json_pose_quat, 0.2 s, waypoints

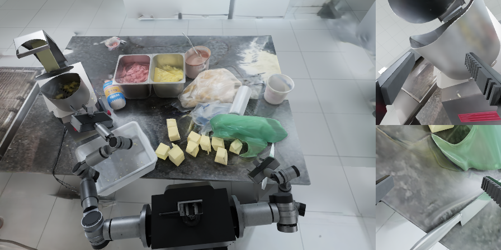R 317 -399 117, 56 1 -83, 48 -82 31, 92. L 550 506 498, 74 67 -5, 52 -61 -60, 52. Camera -150 2 1313, 55 -2 -83, -9 -100 -3
{"right": {"position": [0.317, -0.399, 0.117], "rotation": [0.083, 0.911, 0.291, 0.281], "gripper": 0.092}, "left": {"position": [0.550, 0.506, 0.498], "rotation": [0.440, -0.724, -0.034, -0.531], "gripper": 0.052}}

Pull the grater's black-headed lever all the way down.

{"left": {"position": [0.523, 0.533, 0.535], "rotation": [0.488, -0.693, 0.004, -0.530]}}
